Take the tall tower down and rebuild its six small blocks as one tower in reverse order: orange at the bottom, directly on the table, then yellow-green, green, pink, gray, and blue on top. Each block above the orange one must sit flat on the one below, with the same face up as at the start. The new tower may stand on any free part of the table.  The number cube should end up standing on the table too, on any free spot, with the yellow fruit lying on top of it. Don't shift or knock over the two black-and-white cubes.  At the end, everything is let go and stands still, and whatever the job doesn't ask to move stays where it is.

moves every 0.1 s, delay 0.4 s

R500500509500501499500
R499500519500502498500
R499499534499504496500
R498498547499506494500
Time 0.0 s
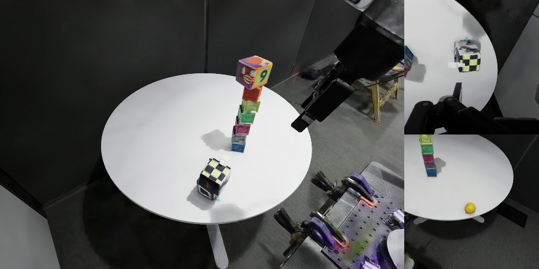C545 R545568323465594505447484417088e666487254

R497498549499506494500
R495498553498506492500
R495498554498507491500
R495497557497507490500
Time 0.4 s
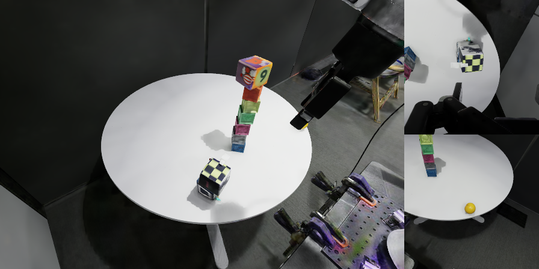C545 R546568328466594505444485419088e663485256

R496497545497506491500
R496497545496507491500
R497497546496508490500
R498496551496509489500
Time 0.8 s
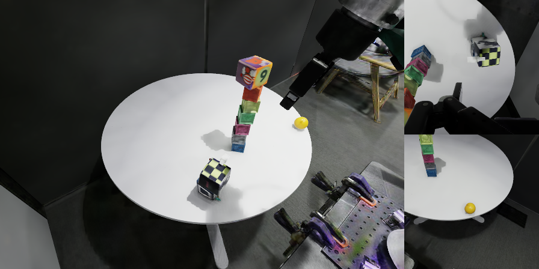C545 R545568341472596507438488422088e653479261

R498496543496508491500
R497497545496508491500
R498497547496509491500
R498496552496509490500
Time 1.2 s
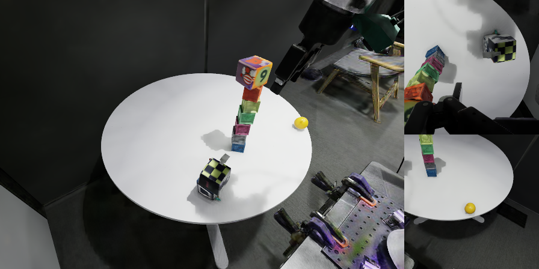C545 R545567352478597507433490426088e644476267

R498497543496508491500
R498498545496508491500
R498499547496508491500
R498498552496509491500
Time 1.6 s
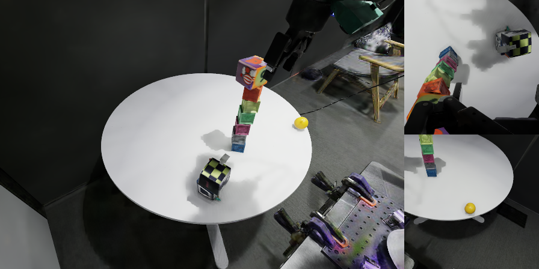C545 R544567363485599506427493432088e636474275

R498498543496507493500
R498499545496507494500
R498500543497506494500
R499500542497506494500
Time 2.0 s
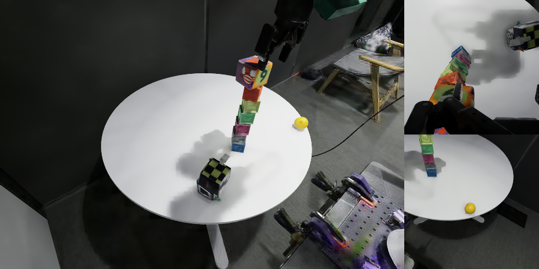C545 R544567376493600504422496438088e627474286

R499500539498506495500
R499499531498505496500
R499499526499504496500
R500499522499503497500
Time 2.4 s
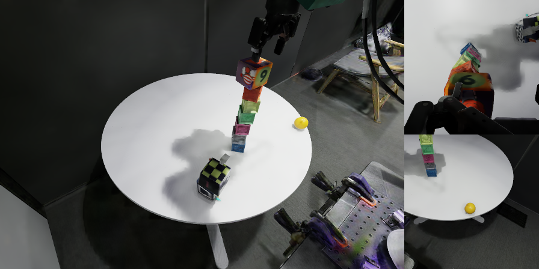C545 R543567386496600502419497441088e621475293

R501499519499503497500
R501499518499503497500
R502499517499503497500
R502498516499502497500
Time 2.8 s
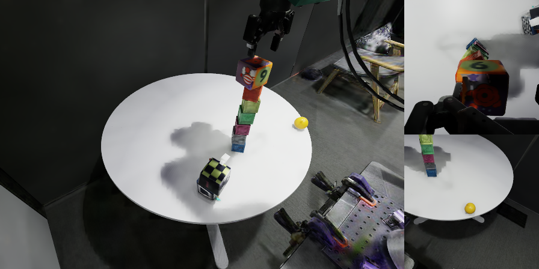C545 R542568394498600501417498445088e616477300

R502498516499502498500
R502498514499502498500
R502498511499502498500
R502498508
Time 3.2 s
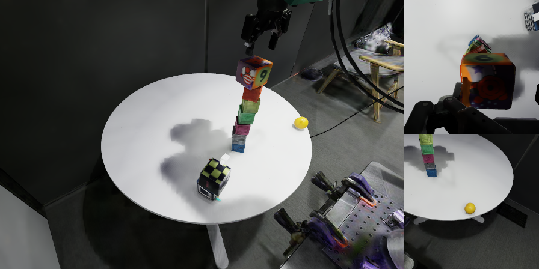C545 R542569398498600501416499446088e614478303

R502497506
R503497505
R503496505
R502497505
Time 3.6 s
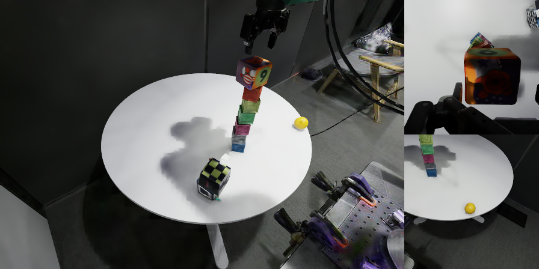C545 R542569400498600501416499446088e613478304

R501498504
R500500502
hold
hold
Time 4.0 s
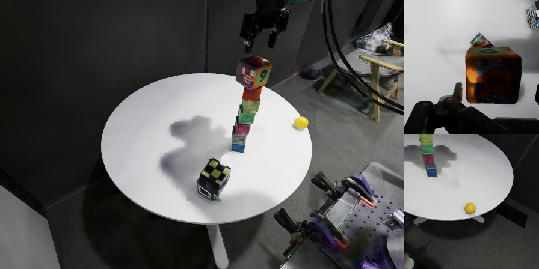C545 R542569401499600500415499447088e613479305

hold
hold
hold
hold
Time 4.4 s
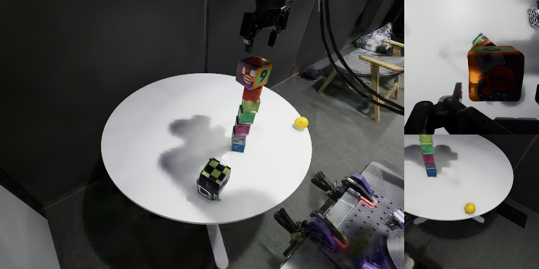C545 R543569402500600500415500448088e612479306

hold
hold
hold
hold
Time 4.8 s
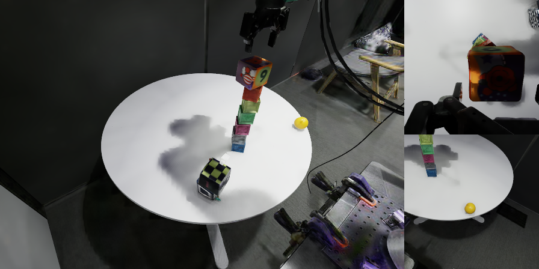C545 R543569402500600500415500448088e612479306

hold
hold
hold
hold
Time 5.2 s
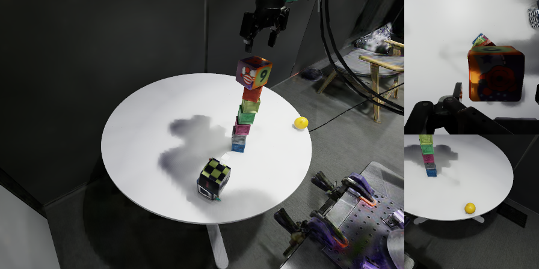C545 R543569402500600500415500448088e612479306

hold
hold
hold
hold
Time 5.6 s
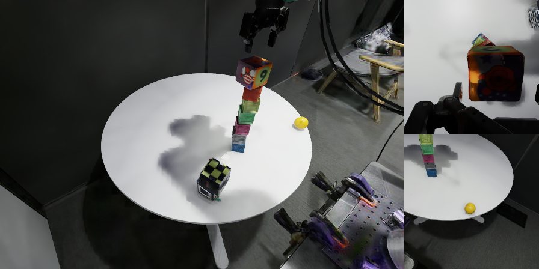C545 R542569402500600500415500447088e612479306

hold
hold
hold
hold
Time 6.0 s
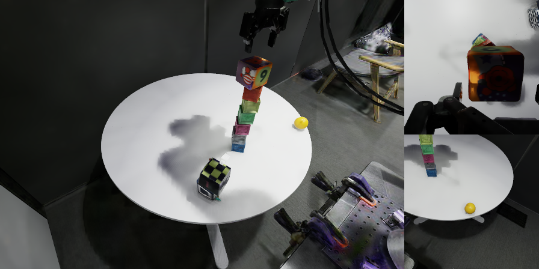C545 R542569402500600500415500447088e612479306

hold
hold
hold
hold
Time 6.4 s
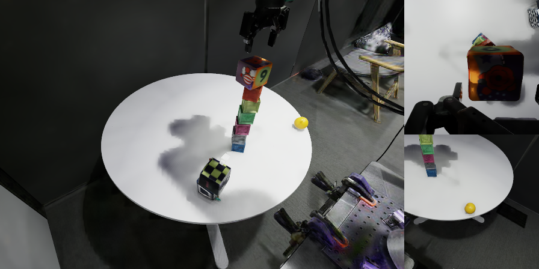C545 R542568402500600500415500447088e612479306

hold
hold
hold
hold
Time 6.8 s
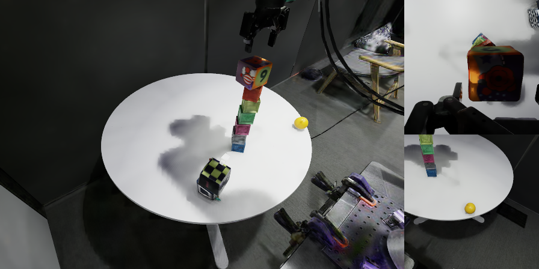C545 R543569402500600500415500447088e612479306

hold
hold
hold
hold
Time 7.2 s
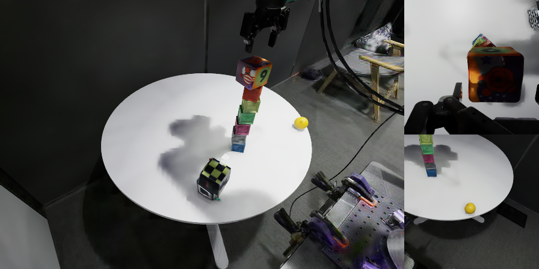C545 R543569401500600500415500447088e612479306

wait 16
R498509502
R496519503
R496526503
R496531503
R497533503
R498532503
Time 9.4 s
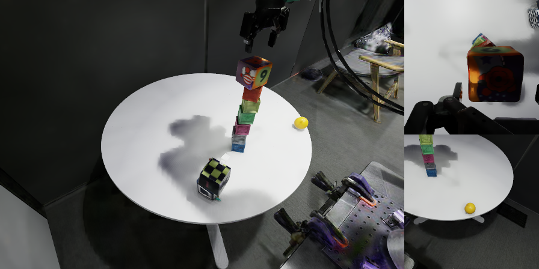C545 R542569401500600500415500447088e612479306

R499528501
R500524500
R500516500
R499509501
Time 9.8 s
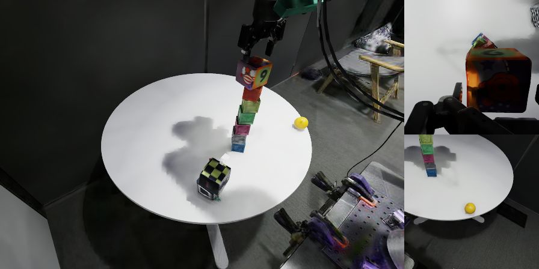C545 R542578401500600500415500447088e611480307

R498505502
R498503503
R498503502500499500460
R498503502500499500460
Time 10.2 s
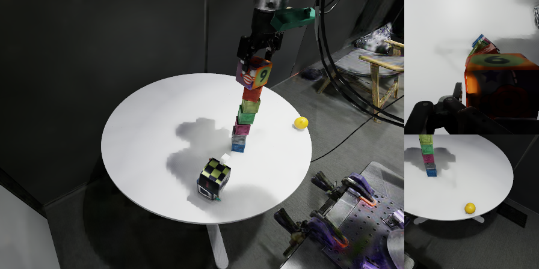C545 R542583401500600500415500447088e610480308

R498503502500499500460
R499503502500499500460
R499503502499499499460
R499502501499499499460
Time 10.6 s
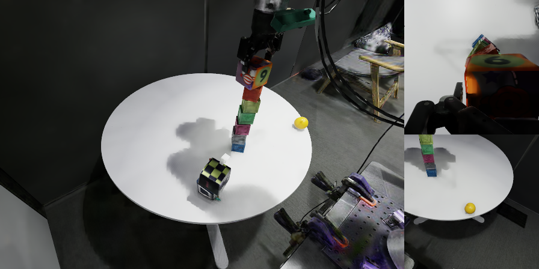C545 R542583401500600500415500447076e610481308

R499501502500499499460
hold
hold
hold
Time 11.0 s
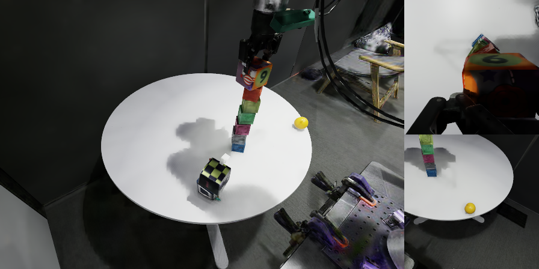C545 R542584401500600500415500447070e610481308

hold
hold
hold
R502501499
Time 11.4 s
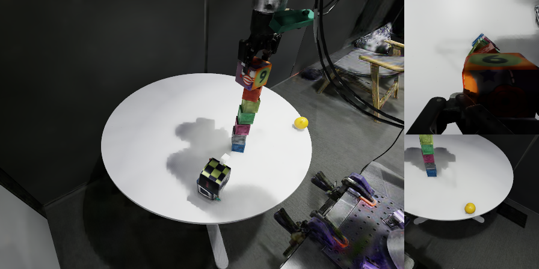C545 R542584401500600501415500447070e610481309

R502501498
R502500498
R502500498
R503491498
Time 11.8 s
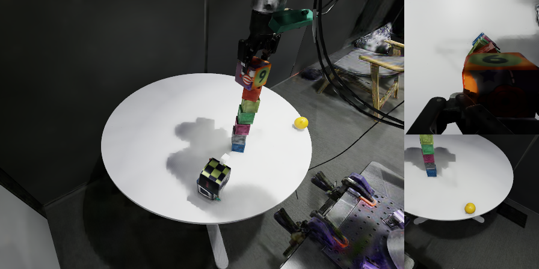C545 R541584402500600501415501447070e610481309

R505482498
R514465496499501500490
R523450494
R538437490501502501490
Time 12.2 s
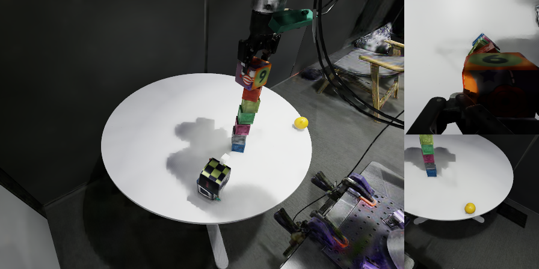C545 R542584402500600501415501447070e610481309

R549431485502503502490
R555446482502503502490
R557466479502502502490
R556485477501502502490
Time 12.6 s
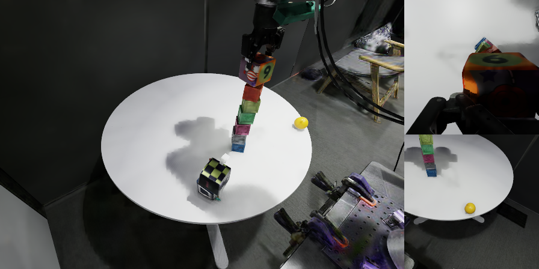C545 R546577401502600498415501447070e613479306

R540496480
R533510481
R528521484502501502490
R528530486503502502490
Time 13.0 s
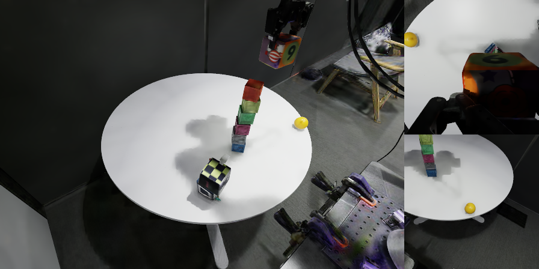C545 R561564399502600499414501449070e620476299

R523525489504502502490
R520528490504502503490
R517530491504501503490
R517535492504502503490
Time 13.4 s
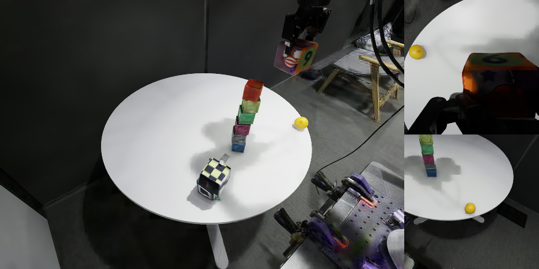C545 R569568396502600497413500450070e624475295

R514528493504501503490
R513530494504502503490
R511533496504502503490
R510539497504502502490
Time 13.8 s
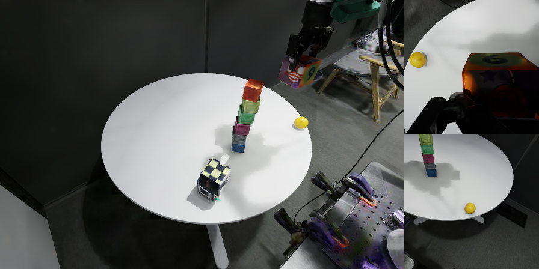C545 R575579394503600497412501452070e625474294

R508533498503502502490
R507536499503502502490
R506538501503502502490
R507542501503503502490
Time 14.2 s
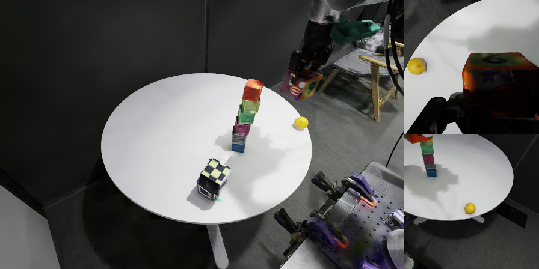C545 R579591392502600498412500453070e625475296

R505534501503503503490
R504536501503503503490
R503537501503503503490
R503541501502503503490
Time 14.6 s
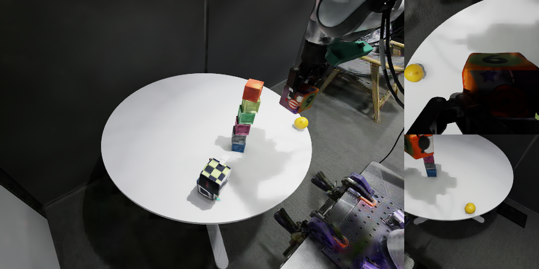C545 R581603391503600498411501454070e622476300

R502533501502503504490
R501536501502504504490
R501537502503504504490
R501542502503504503490
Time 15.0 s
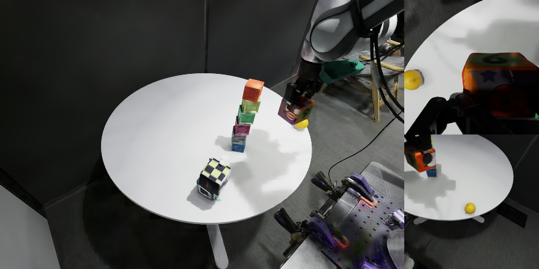C545 R583613391503600498411502455070e619478305

R501534501502503503490
R500536502502503503490
R499537503503503503490
R498541504503504504490
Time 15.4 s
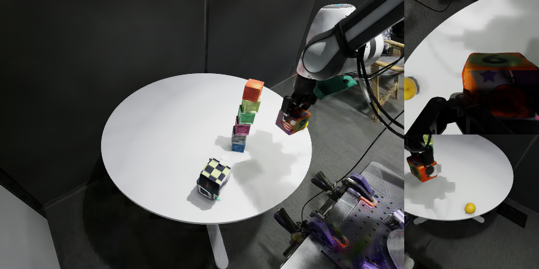C545 R584627391503600498410502456070e614481312

R497533504503503504490
R497535504502503503490
R497534506502503503490
R495532507503504503490
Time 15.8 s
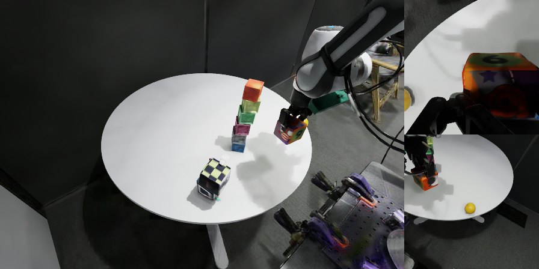C545 R585638390503600498410502457070e610485319

R495529508503504504490
R495521508503503504490
R495516508503503503490
R495511509503503503490
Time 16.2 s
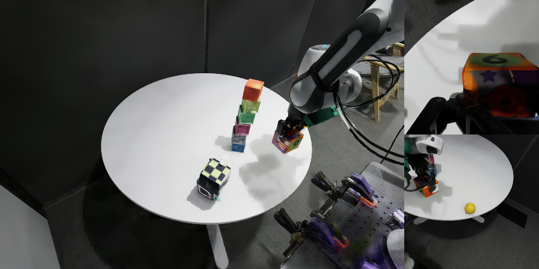C545 R586649389503600498409502458070e606491326

R494509508503503503490
R494507508503503504490
R495506507503503504490
R495505507503503504490
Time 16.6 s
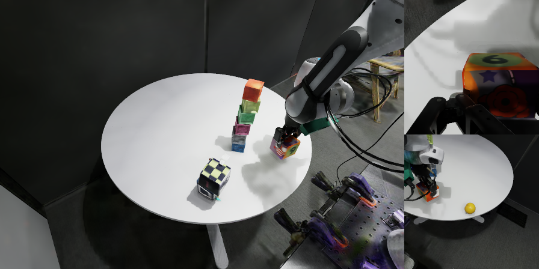C545 R586658389503600498409502459070e604497332

R496505507503503503490
R495504507503503503490
R495501507503503503490
R495499507503503503490
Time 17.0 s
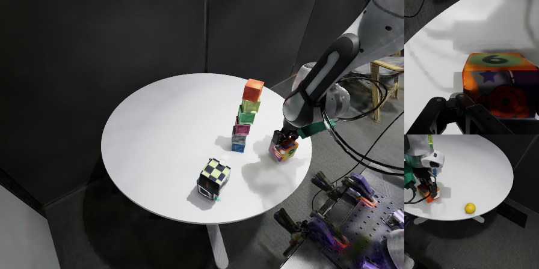C545 R586662389503600497409502459070e603500334

R495497507503503503490
R495497507503503503490
R495497507503503503490
R495497506503503503490
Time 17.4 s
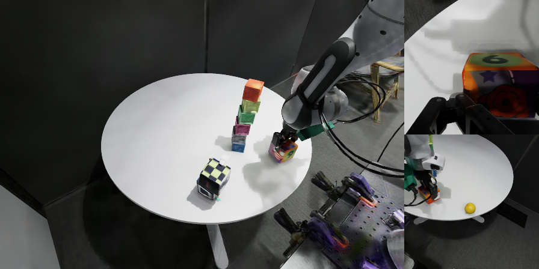C545 R586664389503600497409502459070e602501336

R496497505502502503490
R498498503
R500498501
hold
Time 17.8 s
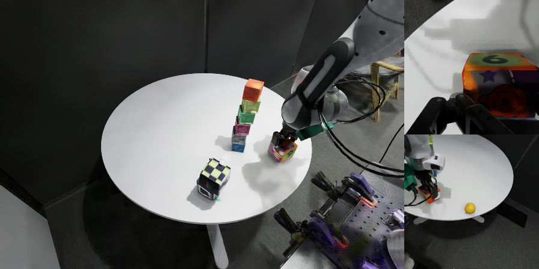C545 R585663390502600498408501460070e602501336

hold
R500498499
R500498499
R500498499
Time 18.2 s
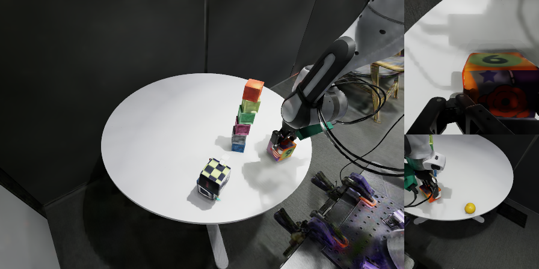C545 R585663391500600500408500461070e603501336

R500498499
R500498499
R500498499
R500498499
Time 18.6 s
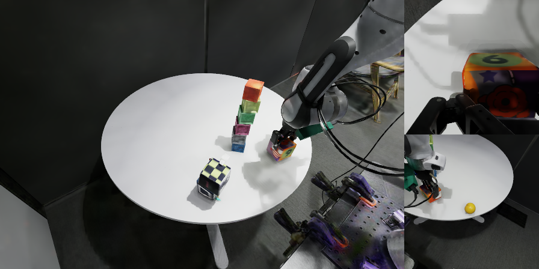C545 R585663391500600500408500461070e603501336

R500498499
R500498499
R500498499
hold
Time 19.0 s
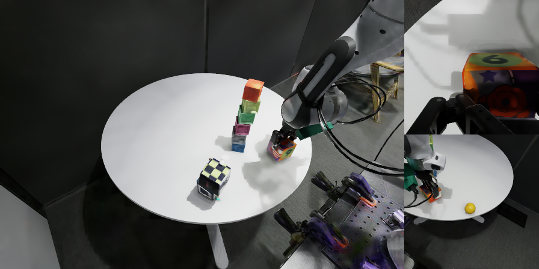C545 R585663391500600500408500461070e603501336

hold
hold
hold
R500499498
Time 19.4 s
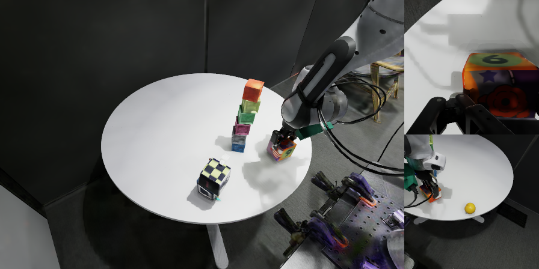C545 R585663391500600500408500461070e603501336

R500500498
R501500498
R501500498
hold
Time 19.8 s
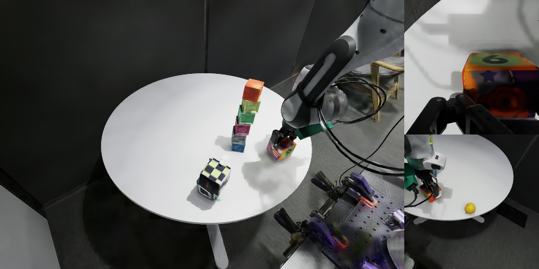C545 R584663391500600500408500461070e603501336

hold
hold
hold
hold
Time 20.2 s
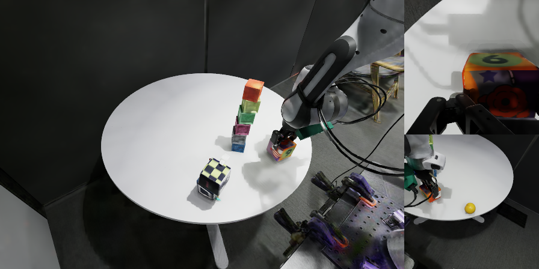C545 R584663391500600500408500461070e603501336

hold
hold
hold
hold
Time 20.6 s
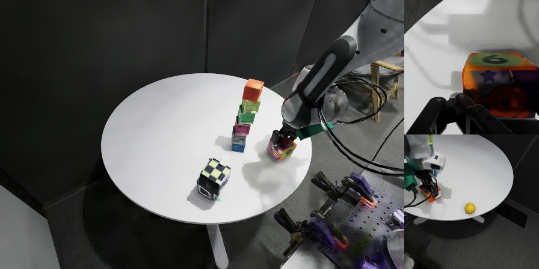C545 R584663391500600500408500461070e603501336

hold
hold
hold
hold
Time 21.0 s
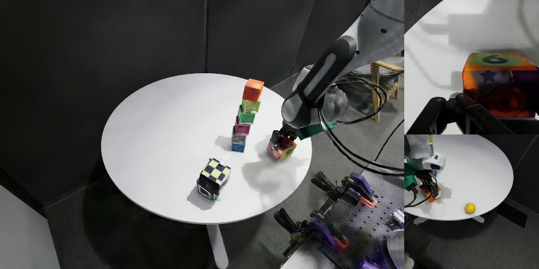C545 R584663391500600500408500461070e603501336

hold
hold
hold
hold
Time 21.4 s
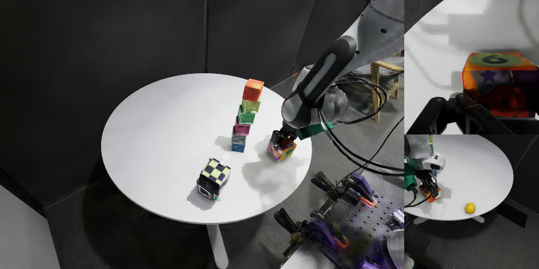C545 R585663391500600500408500461070e603501336

hold
hold
hold
hold
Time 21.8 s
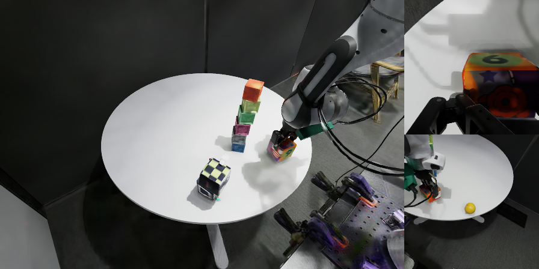C545 R585663391500600500408500461070e603501336

R500503500
R499505500
R499505500
R499505500
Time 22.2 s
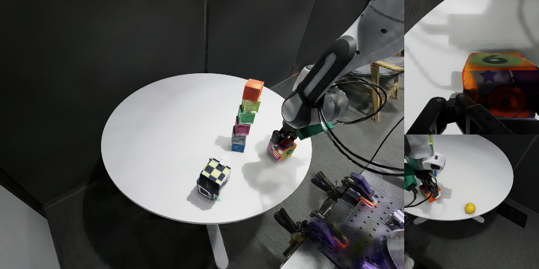C545 R585663391500600500408500461070e603501336

R499505500500500500519
R499505500500500500519
R499505500500500500519
R500505501500500500513
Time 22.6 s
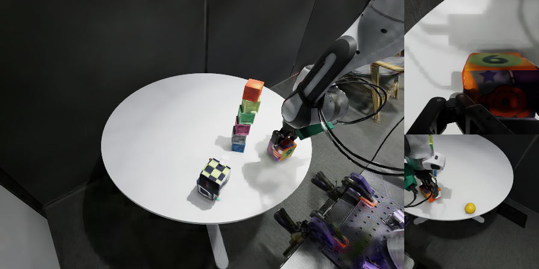C545 R585663391500600500408500461070e603501336

R500496501
R499486502
R499466502
R499448502501498500500
